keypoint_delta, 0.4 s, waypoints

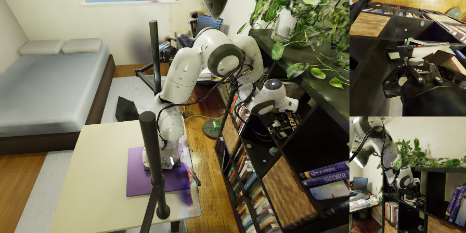R 609 735 661, 51 86 11, -21 0 98, 53. Camera 1156, 0 72 69, 100 0 0

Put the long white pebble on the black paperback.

R497504506494499543510498463
